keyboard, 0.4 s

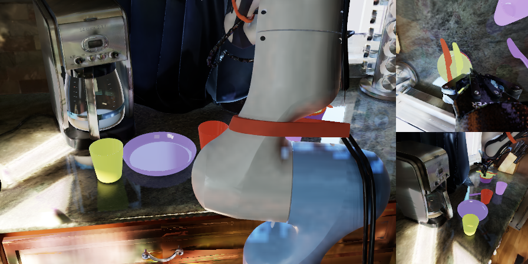R 243 551 1146, 24 97 8, -93 25 -27, 2. Camera 639, 0 50 87, 100 0 0

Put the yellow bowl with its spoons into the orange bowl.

> f5 x2
